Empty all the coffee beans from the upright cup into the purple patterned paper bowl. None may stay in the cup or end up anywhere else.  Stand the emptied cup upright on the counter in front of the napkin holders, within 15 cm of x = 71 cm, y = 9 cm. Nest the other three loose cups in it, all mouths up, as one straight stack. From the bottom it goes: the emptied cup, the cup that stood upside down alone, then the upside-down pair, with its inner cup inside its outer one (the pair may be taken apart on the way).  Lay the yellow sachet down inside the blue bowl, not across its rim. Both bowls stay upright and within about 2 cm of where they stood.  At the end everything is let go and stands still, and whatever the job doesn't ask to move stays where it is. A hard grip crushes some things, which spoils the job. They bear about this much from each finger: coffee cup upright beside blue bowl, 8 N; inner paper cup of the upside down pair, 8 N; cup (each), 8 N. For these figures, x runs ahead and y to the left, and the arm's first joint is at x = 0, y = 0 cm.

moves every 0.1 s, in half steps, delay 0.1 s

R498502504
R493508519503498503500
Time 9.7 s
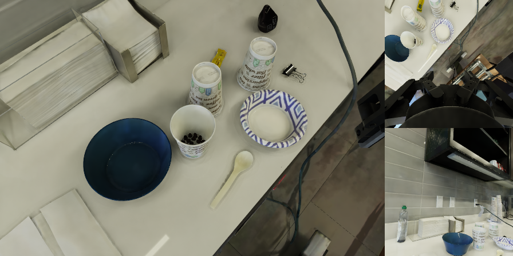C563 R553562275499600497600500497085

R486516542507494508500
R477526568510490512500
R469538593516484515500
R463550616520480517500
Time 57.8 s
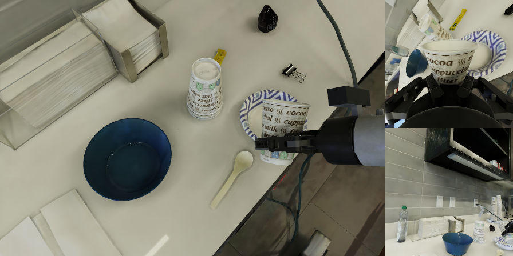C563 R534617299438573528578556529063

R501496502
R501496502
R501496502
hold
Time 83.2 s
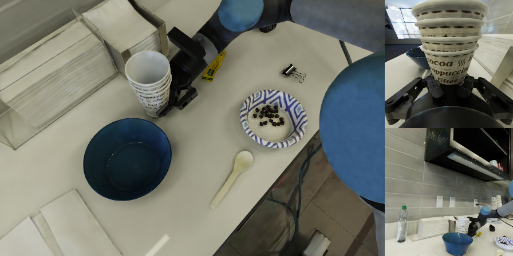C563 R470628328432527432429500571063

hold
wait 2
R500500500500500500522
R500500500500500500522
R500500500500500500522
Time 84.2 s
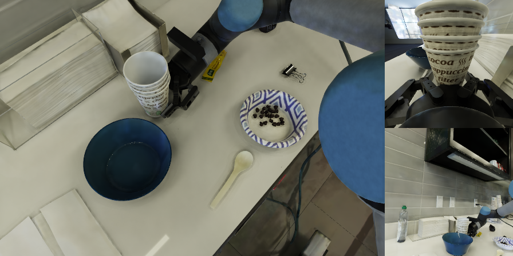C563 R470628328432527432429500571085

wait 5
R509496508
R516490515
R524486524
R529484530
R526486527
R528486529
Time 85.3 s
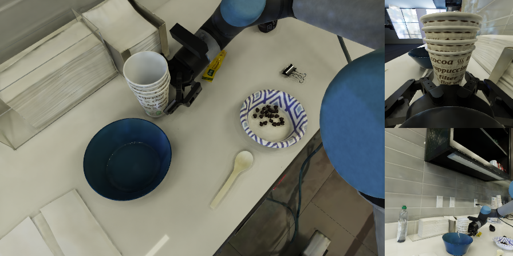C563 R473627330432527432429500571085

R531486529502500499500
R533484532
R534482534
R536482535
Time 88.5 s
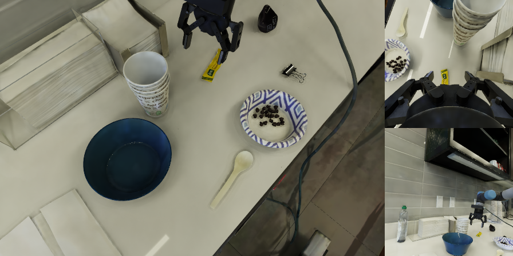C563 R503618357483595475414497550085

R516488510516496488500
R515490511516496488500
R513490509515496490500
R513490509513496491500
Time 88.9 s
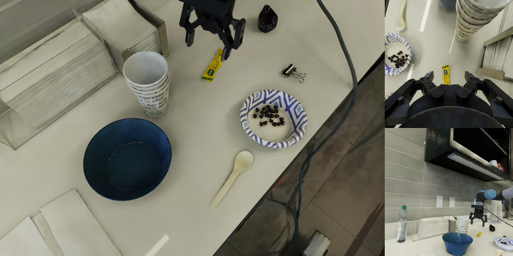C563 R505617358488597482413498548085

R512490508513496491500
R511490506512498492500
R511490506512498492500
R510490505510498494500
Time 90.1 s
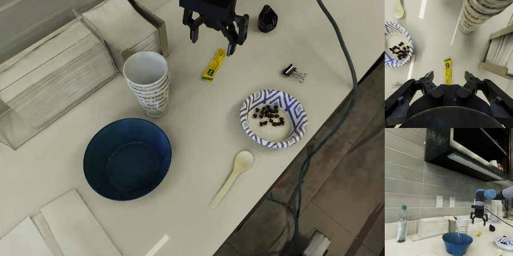C563 R509616361496600493411500546085

R508492503507498496500
R508492503509498495500
R507492502506498495500
R503492500
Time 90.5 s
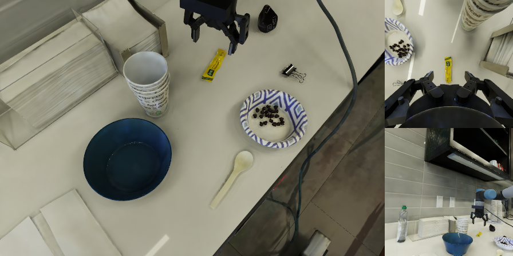C563 R509616362498600496411500545085

R502492499
R502492499
R502492499
R500492500
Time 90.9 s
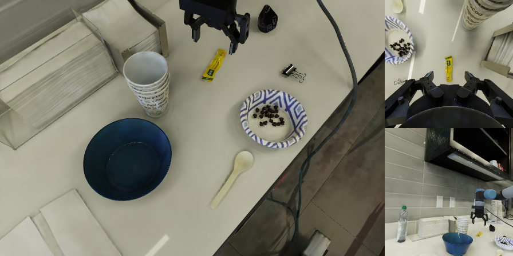C563 R510616362499600496411501545085

R499494498
hold
hold
hold
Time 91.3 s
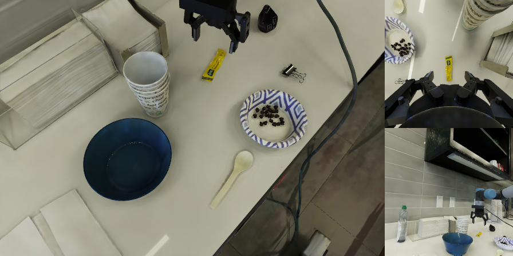C563 R510615361499600497411501545085

hold
hold
R500514500500500500460
R501526502500500500460
R501538502500498500460
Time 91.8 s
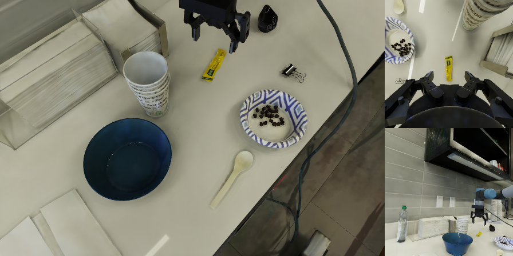C563 R510615361499600497411501545085

R503546500
R503542500498498501461
R503544500498498501475
R503544500498500501490
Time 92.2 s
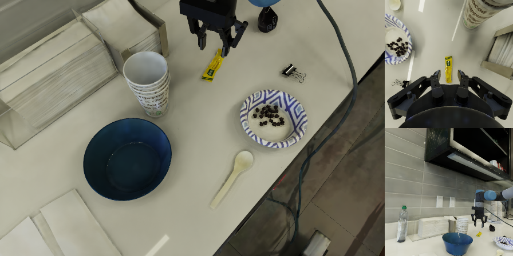C563 R510619361499600497410500544045

R503546500498500501493
R503546500
R504544502
R504542502
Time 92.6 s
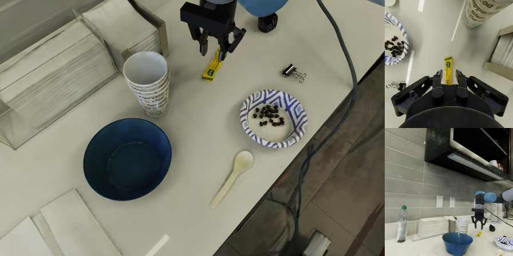C563 R509623361498600497410500544038

R504538502
R506536500
R506534500
R506532500
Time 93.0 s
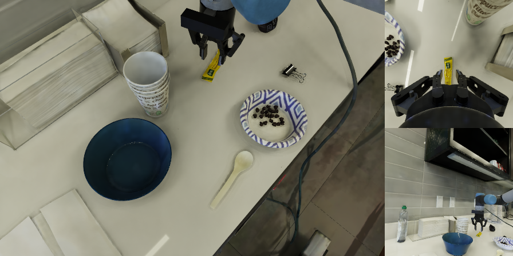C563 R509626361498600497410500544038

R504530502
R504528502
R504526502
R503524500
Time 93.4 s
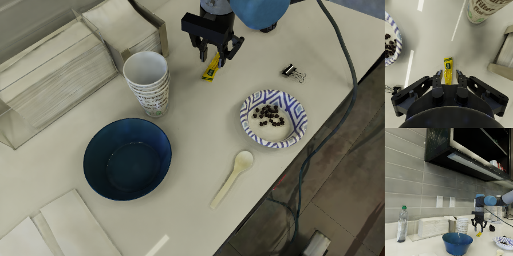C563 R510628361498600497410500544038

R503524500
R503522500
R503522500
R504522499
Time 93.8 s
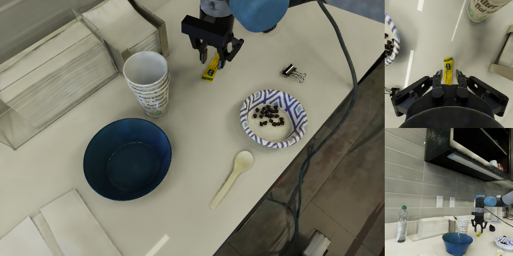C563 R510630361498600497410500544038

R504520499
R504520499
R504520502
R504520502
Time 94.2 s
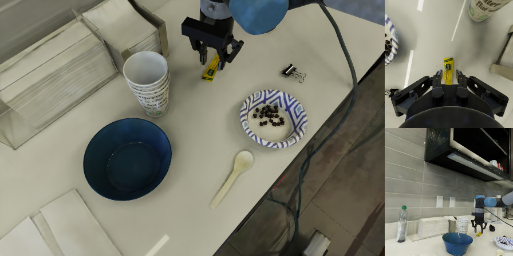C563 R510631361498600497410500544038

R504520502
R504520502
R503520500
R503520500
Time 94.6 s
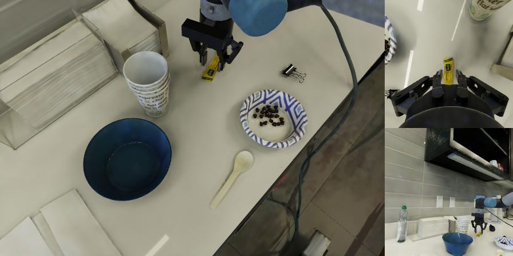C563 R510632361498600497410500544038

R503518500
R504516499
R504514499
R504512499
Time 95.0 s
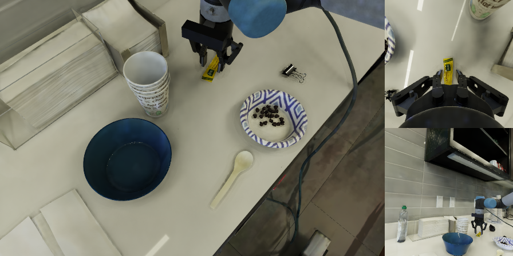C563 R510632361498600497410500544038

R503512500
R503508500
R501506502
hold
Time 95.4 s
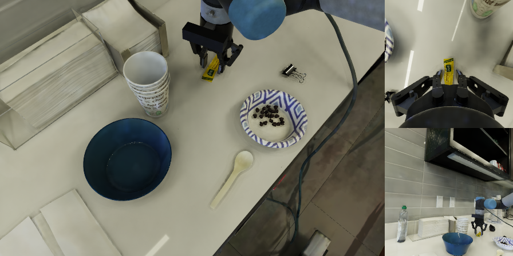C563 R510634361498600497410500544038

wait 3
R501496502
R501494502
R501494502
R501494502
R500494500
R500494500
R500494500
R501494502
R501494502
R500494500
R500492500
R500490500
R500490500
R500490500
R500490500
R498490501
R498490501
R498490501
R500490503
R500490503
R500490503
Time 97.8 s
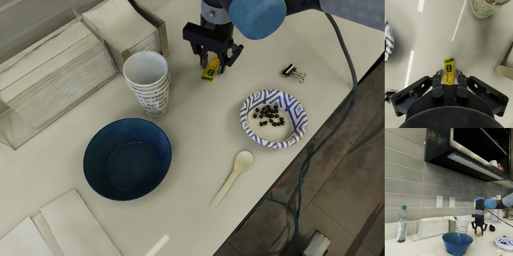C563 R510634361498600496410500544038

R498492501
R500494500
hold
hold
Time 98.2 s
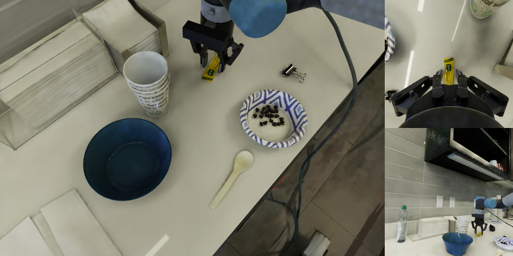C563 R510633361498600496410500544038

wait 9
R500502500
R500504500
R500506500
R500508500
R500508500
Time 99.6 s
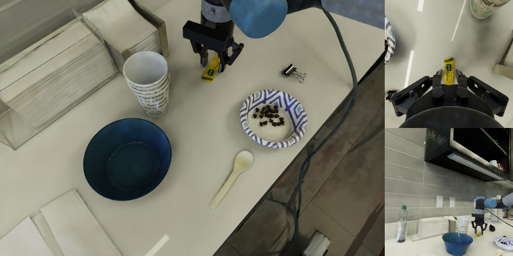C563 R510633361498600497410500544038

R500508500500500500486
R500506500500500500486
R500506500500500500486
R500506500
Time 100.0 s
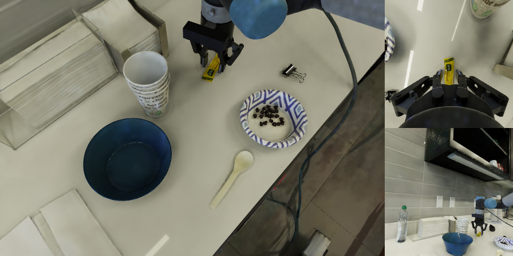C563 R510633361498600497410500544031

R500504500499500498493
hold
hold
hold
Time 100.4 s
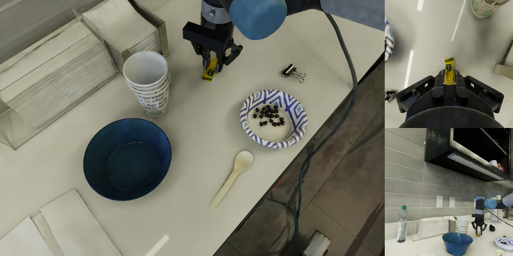C563 R510633361498600497410500544025

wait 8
R502478499
R503452497
R519424486
R537398476
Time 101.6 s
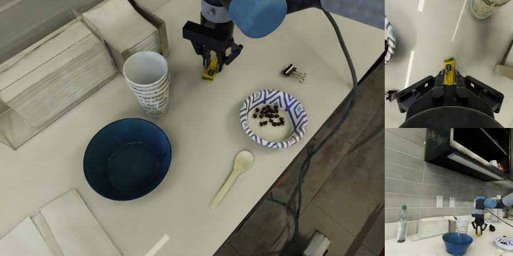C563 R510631361499600496410501544025

R556376464
R573364456
R573372456
R567386458
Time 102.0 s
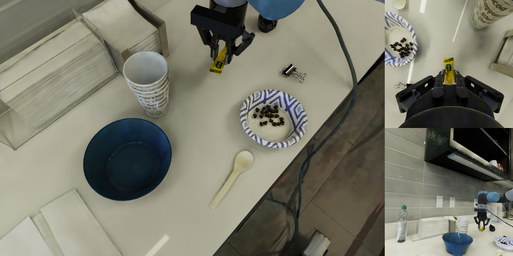C563 R517618357499600496410501544025

R549418471
R533444480
R519466489
R512480495
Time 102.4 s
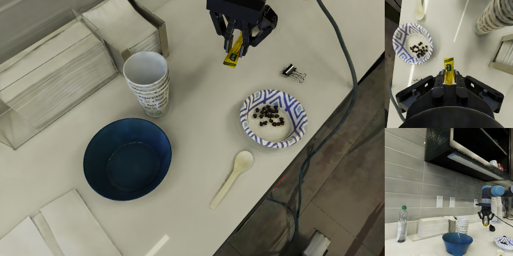C563 R522609353499600496410501544025

R509486498
R506490500
R504490499
R503494500
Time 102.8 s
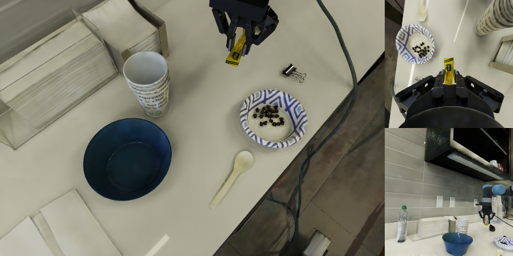C563 R523608353499600496410500544025

R500496500
hold
hold
hold
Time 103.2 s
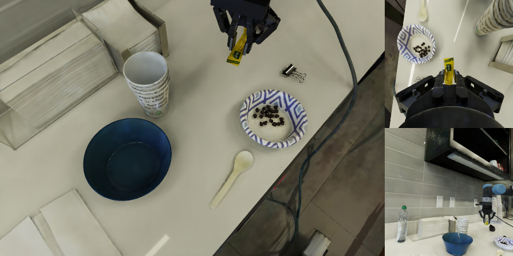C563 R523607353499600496410500544025

R492500491
R486500481
R479500470
R474502464
R474502461
R472502458
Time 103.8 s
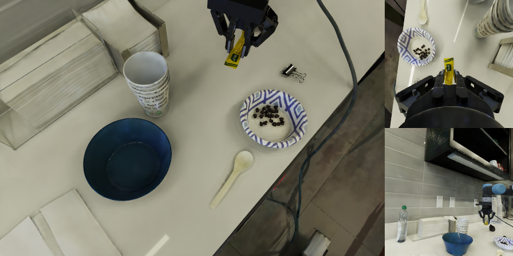C563 R521607349499600496410500544025

R472502458
R470502457
R470502457
R469502455
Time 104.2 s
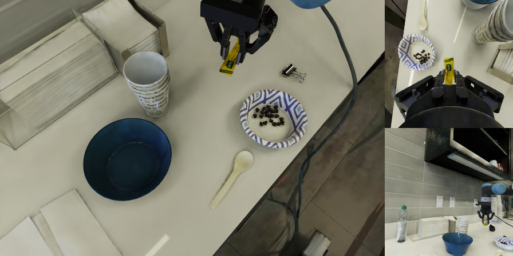C563 R518607345499600496410501544025

R469502455
R468500457
R469500458
R469500458
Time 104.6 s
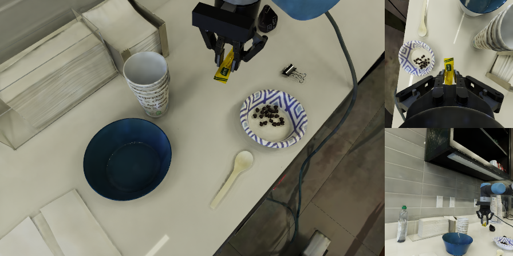C563 R515607340499600497410501544025

R470502457
R469502455
R469502455
R469502455
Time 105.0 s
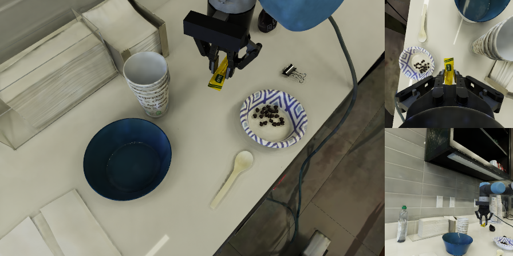C563 R512607335499600497410501544025

R469502455
R469502455
R469502455
R468502457
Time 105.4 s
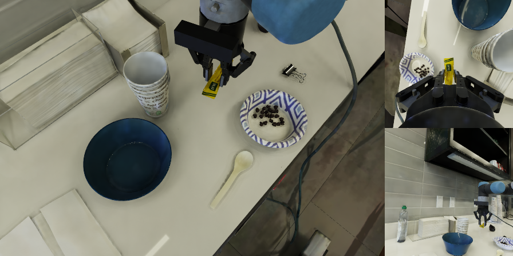C563 R508607330499600497410501544025

R468502457
R466502458
R466502458
R465502456
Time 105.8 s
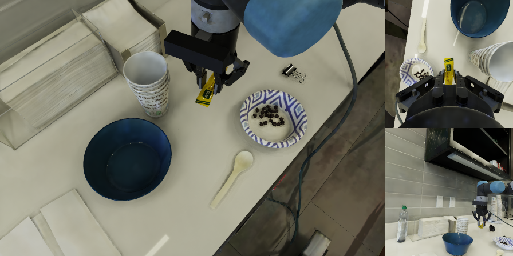C563 R505607325499600497410501544025

R465500456
R465500456
R466500458
R466502458
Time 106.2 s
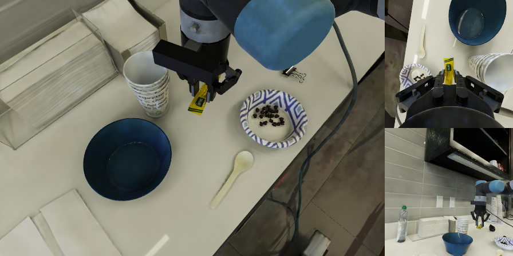C563 R501607320499600497410501544025

R465502459
R463502460
R462502462
R462502462
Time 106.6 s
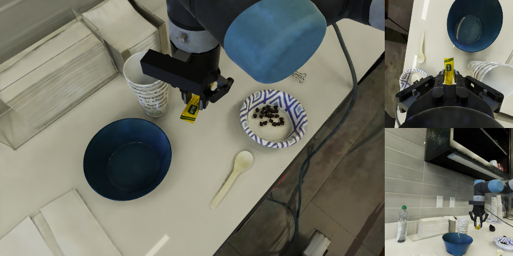C563 R497607316499600497410501544025

R462502462
R460502460
R462502462
R460502463
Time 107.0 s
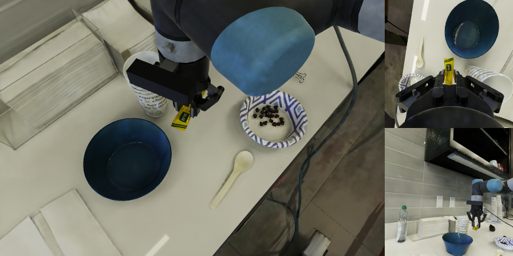C563 R493607312499600497410501544025

R459502464
R457502466
R456502467
R454504468
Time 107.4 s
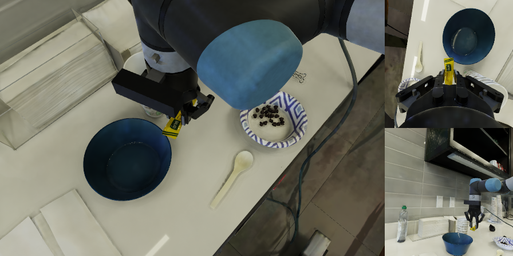C563 R489607308499600497410500544025

R454504468
R454504468
R455504470
R455504470
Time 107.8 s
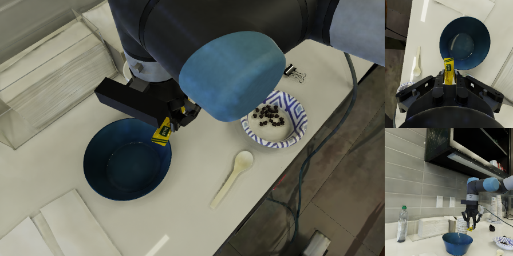C563 R484607304499600497410500544025

R455504470
R455504470
R454504468
R454504468
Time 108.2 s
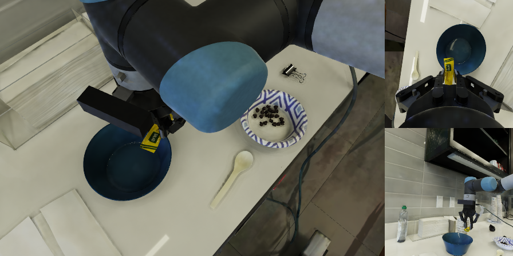C563 R479607301499600497410500544025

R454504468
R454504468
R455506470
R455506470
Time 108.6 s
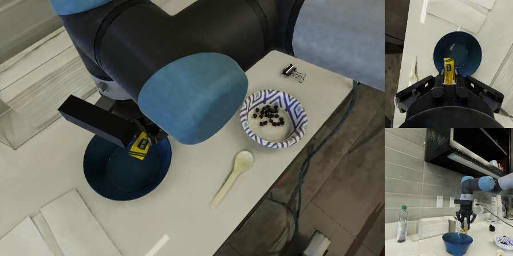C563 R474607297499600497410500544025

R455506470
R455508470
R454508468
R454508468
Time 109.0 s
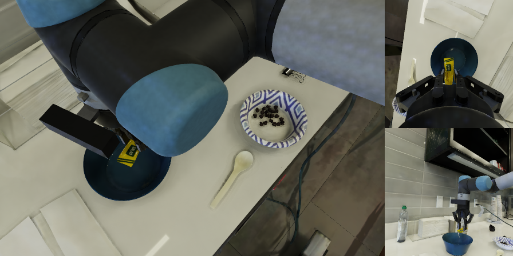C563 R470607294499600497410500544025

R457508471
R462518475
R466528479
R471538482
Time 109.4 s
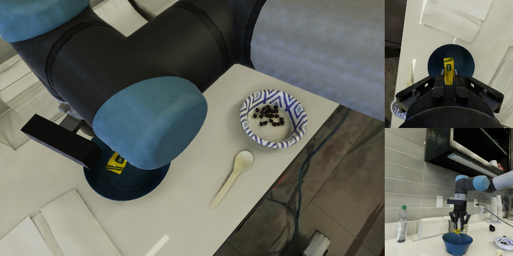C563 R465608291499600497410500544025

R474540485
R481544490
R488548492
R493552495
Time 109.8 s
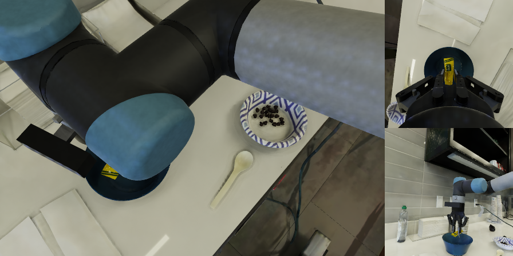C563 R463612290499600497410500544025

R496554498
R499554498
R499546498
R499544498
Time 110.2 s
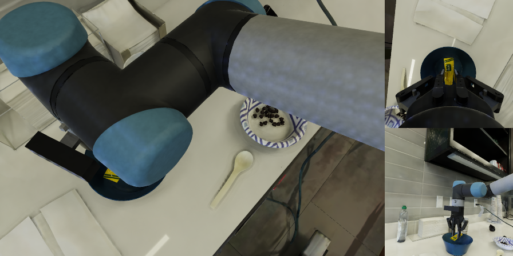C563 R463617290499600497410500544025

R499540498
R499538498
R499538498
R500536497
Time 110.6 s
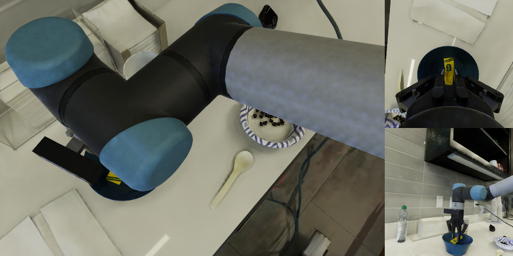C563 R462621290499600497410500544025

R500534497
R500530497
R499526498
R499524498
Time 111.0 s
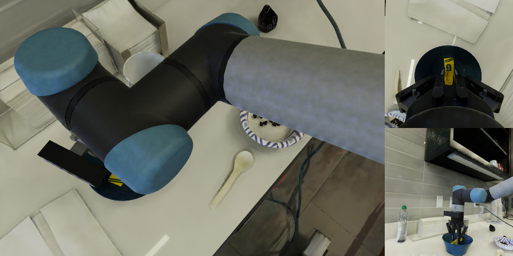C563 R463624290499600497410500544025

R499522498
R499522498
R500522497
R500522497
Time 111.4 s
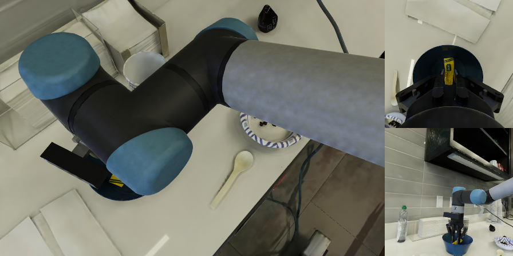C563 R462625290499600497410500544025

R500520497
R500520497
R499518498
R499518498
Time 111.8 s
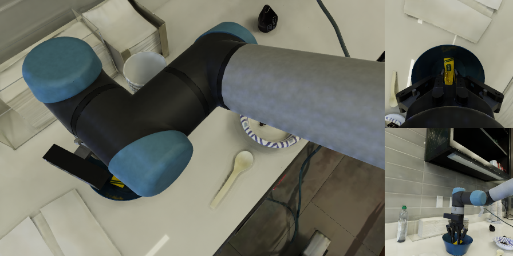C563 R463626290499600497410500544025

R499518498
R500518497
R500518497
R500518497
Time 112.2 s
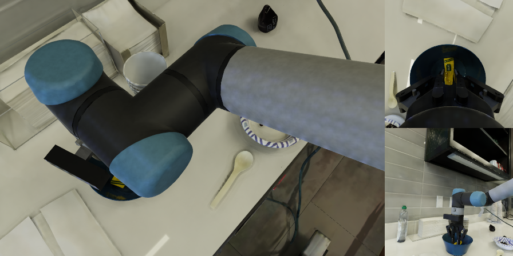C563 R462628290499600497410500544025

R500518497
R499518498
R499518498
R499514498
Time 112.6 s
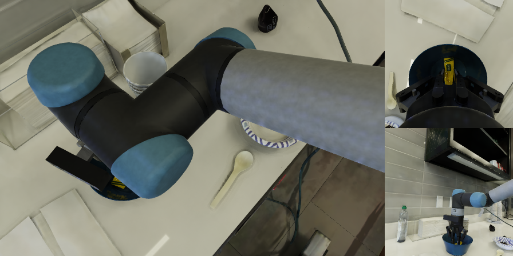C563 R462629290499600497410500544025

R500512497
R500512497
R500510497
R500510497
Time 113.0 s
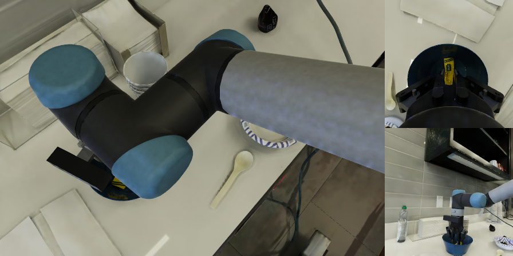C563 R462629290499600497410500544025

R499506498
hold
hold
hold
